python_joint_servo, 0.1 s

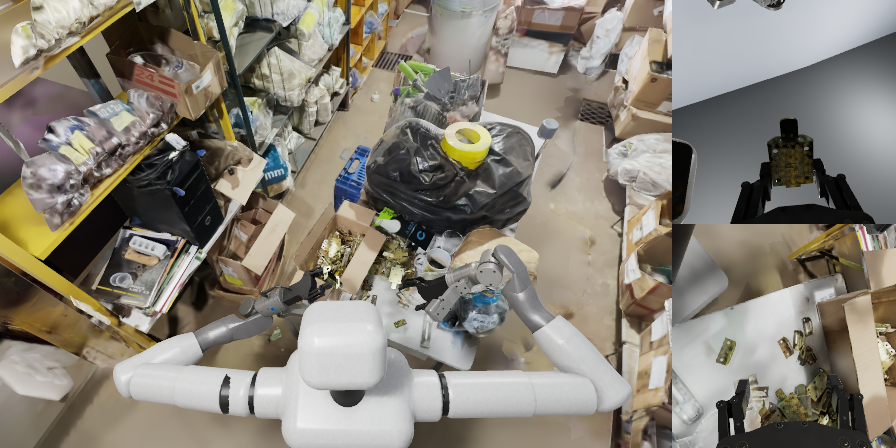R joints -49 91 55 -121 28 -27 68, 285 -180 153, 2 66 -75, 55 62 56, 72. L joints -27 74 58 -130 88 36 43, 267 53 311, 14 -80 58, 98 5 -17, 40. Camera -159 11 1185, 56 2 -83, 1 -100 -1
right.servo_j([-0.854, 1.590, 0.953, -2.116, 0.496, -0.475, 1.189])
right.gripper.move(0.072)
left.servo_j([-0.475, 1.293, 1.020, -2.264, 1.539, 0.625, 0.747])
left.gripper.move(0.040)

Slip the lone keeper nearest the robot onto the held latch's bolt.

right.servo_j([-1.324, 1.653, 1.359, -2.143, 0.408, -0.528, 1.111])
left.gripper.move(0.000)
